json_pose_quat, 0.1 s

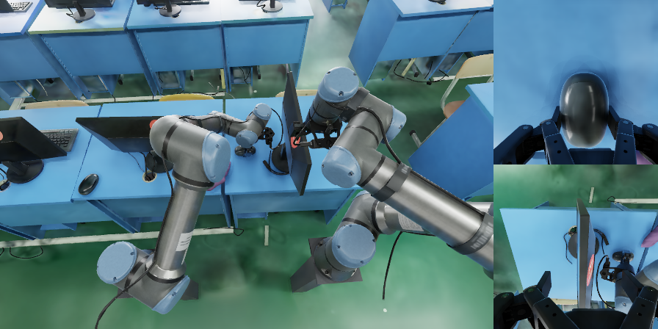R 330 -263 414, 26 -4 -96, 0 100 -5, 87. L 564 -52 11, 5 25 -97, -100 3 -4, 58. Camera -163 -34 1091, 51 -2 -86, -6 -100 -2
{"right": {"position": [0.330, -0.263, 0.414], "rotation": [0.131, -0.005, 0.991, -0.023], "gripper": 0.087}, "left": {"position": [0.564, -0.052, 0.011], "rotation": [0.106, -0.691, 0.711, 0.075], "gripper": 0.058}}

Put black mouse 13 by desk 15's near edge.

{"right": {"rotation": [0.131, -0.005, 0.991, -0.024], "gripper": 0.088}, "left": {"position": [0.564, -0.054, 0.019], "rotation": [0.106, -0.692, 0.711, 0.075], "gripper": 0.017}}
